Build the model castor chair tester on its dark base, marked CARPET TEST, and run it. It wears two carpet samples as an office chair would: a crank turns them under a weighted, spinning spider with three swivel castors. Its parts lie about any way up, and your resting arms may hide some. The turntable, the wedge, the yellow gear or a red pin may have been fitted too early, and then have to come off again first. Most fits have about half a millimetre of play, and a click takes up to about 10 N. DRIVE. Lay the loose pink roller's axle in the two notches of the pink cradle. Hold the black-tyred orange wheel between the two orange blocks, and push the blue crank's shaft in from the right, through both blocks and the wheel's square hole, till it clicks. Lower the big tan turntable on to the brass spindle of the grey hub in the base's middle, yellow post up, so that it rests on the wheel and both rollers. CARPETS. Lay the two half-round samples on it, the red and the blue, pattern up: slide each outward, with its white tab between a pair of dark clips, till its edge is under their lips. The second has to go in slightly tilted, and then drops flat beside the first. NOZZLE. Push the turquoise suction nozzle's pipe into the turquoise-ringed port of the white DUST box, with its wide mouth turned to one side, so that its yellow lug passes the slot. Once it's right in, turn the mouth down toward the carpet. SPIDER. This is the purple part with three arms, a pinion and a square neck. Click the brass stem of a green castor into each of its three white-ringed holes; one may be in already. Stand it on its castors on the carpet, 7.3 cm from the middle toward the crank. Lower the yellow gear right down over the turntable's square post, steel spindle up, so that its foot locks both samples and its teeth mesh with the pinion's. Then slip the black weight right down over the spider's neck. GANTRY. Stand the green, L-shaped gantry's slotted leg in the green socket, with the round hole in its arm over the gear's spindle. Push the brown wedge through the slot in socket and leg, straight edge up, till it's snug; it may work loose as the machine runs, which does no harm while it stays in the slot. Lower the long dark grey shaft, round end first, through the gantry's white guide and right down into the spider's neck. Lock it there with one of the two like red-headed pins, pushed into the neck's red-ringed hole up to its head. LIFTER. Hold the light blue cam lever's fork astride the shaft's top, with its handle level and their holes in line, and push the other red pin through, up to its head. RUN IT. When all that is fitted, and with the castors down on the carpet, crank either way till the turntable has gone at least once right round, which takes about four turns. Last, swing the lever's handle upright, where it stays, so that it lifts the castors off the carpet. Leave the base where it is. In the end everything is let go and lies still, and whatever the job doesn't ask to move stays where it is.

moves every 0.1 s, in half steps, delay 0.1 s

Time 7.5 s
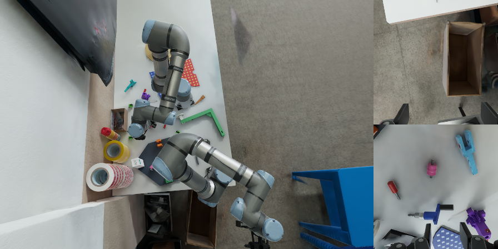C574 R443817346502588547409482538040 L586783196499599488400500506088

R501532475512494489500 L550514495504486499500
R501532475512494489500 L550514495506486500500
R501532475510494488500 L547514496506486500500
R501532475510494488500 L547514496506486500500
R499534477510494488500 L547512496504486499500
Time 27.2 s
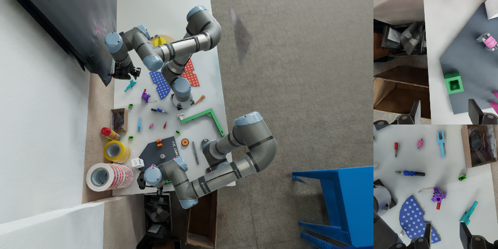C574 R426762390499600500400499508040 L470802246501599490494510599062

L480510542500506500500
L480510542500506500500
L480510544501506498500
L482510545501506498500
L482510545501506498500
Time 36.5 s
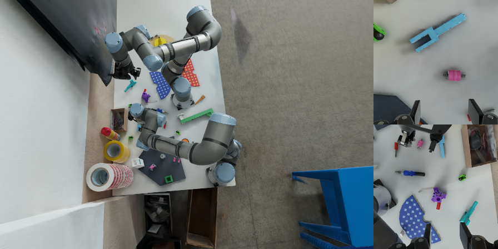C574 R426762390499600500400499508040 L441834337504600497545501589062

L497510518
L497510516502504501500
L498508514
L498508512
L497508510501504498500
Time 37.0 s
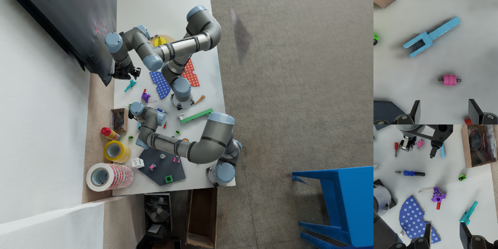C574 R426762390499600500400499508040 L440835340503600497547501588062

L497506510
L497506510
L500506508
L500506508500502500500
L500506506
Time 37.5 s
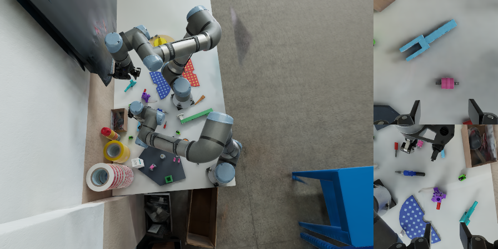C574 R426762390499600500400499508040 L439836341504600497548501588062

L500506506502502501500
L500504506
L500506506503504499500
L500506506
L500506506
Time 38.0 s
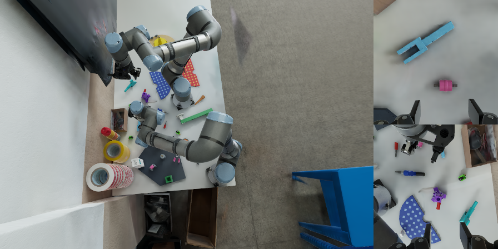C574 R426762390499600500400499508040 L439837343503600498549500587062

L500506506
L500504506
L501504504
hold
hold
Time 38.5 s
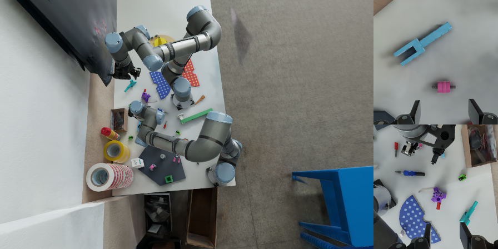C574 R426762390499600500400499508040 L439837343504600498550500587062

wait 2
L500512500
L502524501
L502534501498502499500
L504544501
L504542501
L504542499
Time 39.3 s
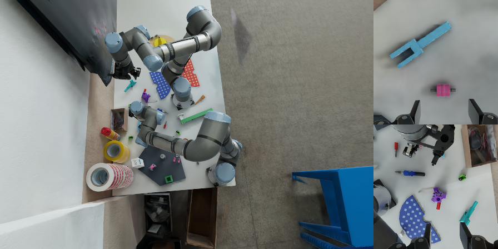C574 R426762390499600500400499508040 L439841344504600498550500587062

L504540499
L504538499
L503536499
L503534499499502497500
L503530499
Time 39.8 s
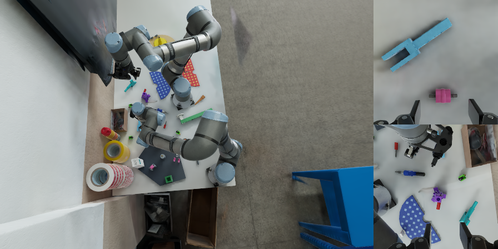C574 R426762390499600500400499508040 L439847344504600497550500586062

L503524499
L503520499
L503520499
L503520497
L503518497
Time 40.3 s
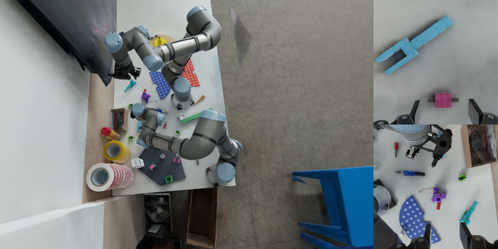C574 R426762390499600500400499508040 L440850344505600497551500586062

L503518497
L503516499
L503516499
L503514499
L503512499
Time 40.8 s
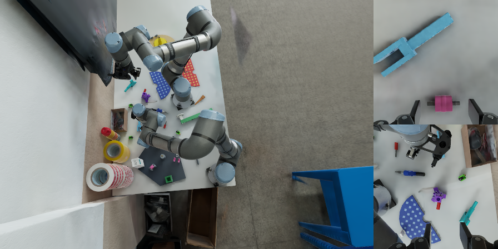C574 R426762390499600500400499508040 L440853344505600497551500586062

L501512498
L501510498
L501510498
L501510498
L503510497
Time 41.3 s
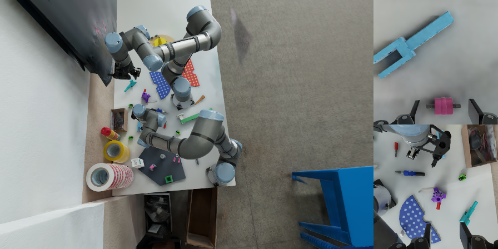C574 R426762390499600500400499508040 L440854344505600497551500586062

L503510497
L503510497
L501510496
L501510498
L501510498
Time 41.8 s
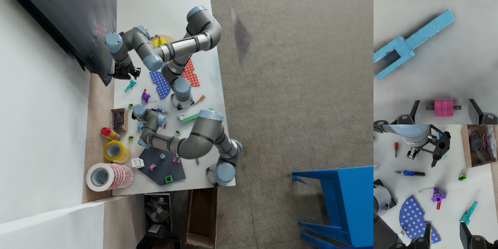C574 R426762390499600500400499508040 L440856344505600497551500586062

L501508498
L501506498
L501504498
L501502498500500500460
L501502498500500500460
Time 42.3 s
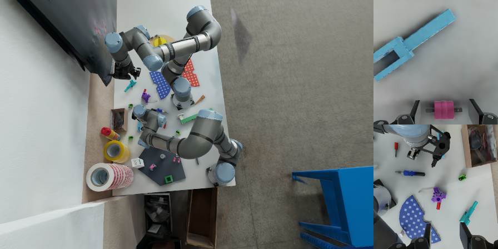C574 R426762390499600500400499508040 L440857344505600497551500586062

L501500498500500500460
hold
L501500498500500500460
L501500498500500500460
L501500498500500500460
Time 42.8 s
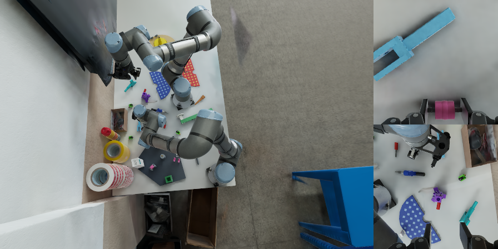C574 R426762390499600500400499508040 L440857344505600497551500586044

L501500498500500500460
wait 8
L501488498
L501476498
L501464498
L500452500
L497448501
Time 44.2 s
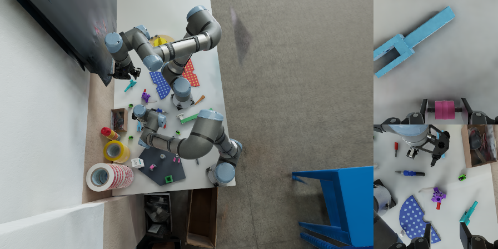C574 R426762390499600500400499508040 L440855344506600497551500586044

L503448497
L508450494501498498490
L511450491501496498490
L514452488501494496490
L516452488501494496490
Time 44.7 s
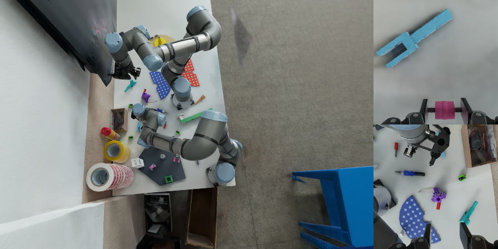C574 R426762390499600500400499508040 L441848343506600497551500586044

L516452488501494496490
L519454485500494494490
L522456484500492494490
L524456482500492494490
L525458481500490492490
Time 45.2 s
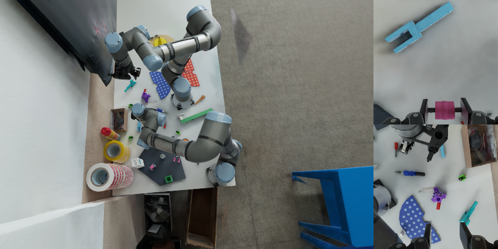C574 R426762390499600500400499508040 L444842341509600497548498588044

L525458481502490492490
L527460479502490492490
L527462479502490492490
L527464479500492492490
L527464479500490492490
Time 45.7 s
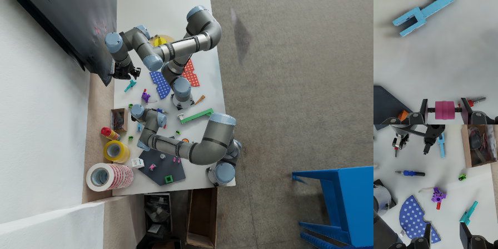C574 R426762390499600500400499508040 L448836338513599498544496590044

L530466478500490492490
L530466478500488492490
L532466477503488490490
L532466477503488490490
L532466477503486490490
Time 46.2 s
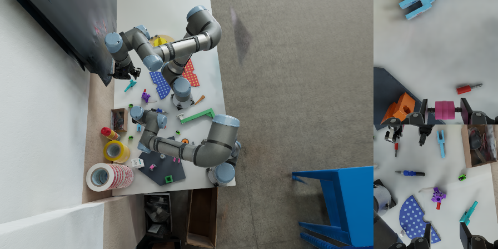C574 R426762390499600500400499508040 L453831334518598500539493592044

L531466476503486490490
L531468476501488490490
L531468476501486490490
L531468476503486490490
L531470474503484490490
